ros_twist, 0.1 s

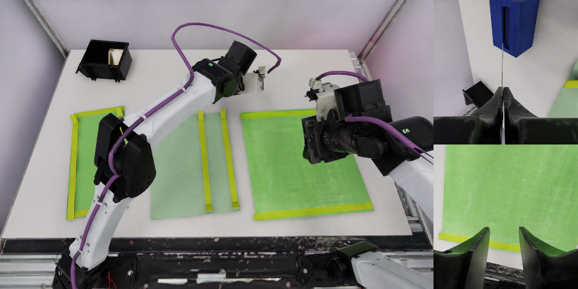R 260 -232 170, 50 14 -86, 27 -96 0, 35. L 513 17 126, 69 1 -72, -72 -8 -69, 0. Camera 3 8 709, 45 -1 -89, -1 -100 1

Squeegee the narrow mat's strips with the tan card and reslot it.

right_twist: {linear: {x: 0.000, y: 0.000, z: 0.000}, angular: {x: 0.00, y: 0.00, z: 0.00}}
right_gripper: {position: 0.036}
left_twist: {linear: {x: -0.061, y: 0.135, z: -0.011}, angular: {x: -0.07, y: 0.21, z: 0.14}}
left_gripper: {position: 0.000}
